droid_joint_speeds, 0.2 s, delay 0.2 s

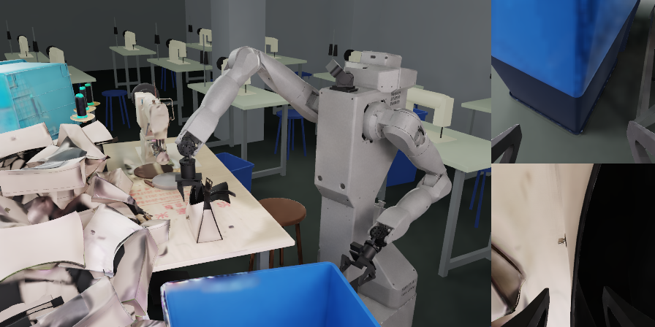R joints 51 -166 -8 81 80 30 -43, 672 -268 136, -1 2 -100, -83 56 2, 44. L joints -48 5 2 -124 6 19 -1, 310 251 -133, 84 0 -54, 0 -100 0, 89. Torso joints -447. Base. Head -46 47. Camera 1608 1100 879, -63 -70 -34, -74 67 0

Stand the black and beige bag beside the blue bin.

[-0.42, 0.00, 0.06, 0.26, 0.06, 0.06, -0.16, 0.50, 0.00, 0.00, 0.00, 0.00, 0.00, 0.00, 0.00, 0.01, 0.000, 0.000, 0.000, 0.00, 0.00, 0.00]
